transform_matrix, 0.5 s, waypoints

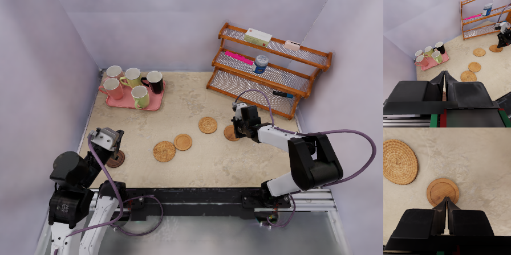R 318 -218 23, 57 15 -81, 26 -97 0, 0. L 178 250 291, 92 -37 -10, -38 -88 -29, 0. Camera -109 11 851, 48 -1 -88, 0 -100 0
right matrix: 0.783 0.258 0.567 0.318 0.208 -0.966 0.152 -0.218 0.587 -0.001 -0.810 0.023; gripper: 0.000
left matrix: -0.016 -0.381 0.924 0.178 -0.304 -0.879 -0.368 0.250 0.953 -0.287 -0.102 0.291; gripper: 0.000

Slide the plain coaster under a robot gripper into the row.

right matrix: 0.800 0.166 0.577 0.295 0.132 -0.986 0.102 -0.253 0.586 -0.005 -0.811 0.005
left matrix: 0.403 -0.261 0.877 0.201 -0.201 -0.960 -0.193 0.275 0.893 -0.098 -0.439 0.208
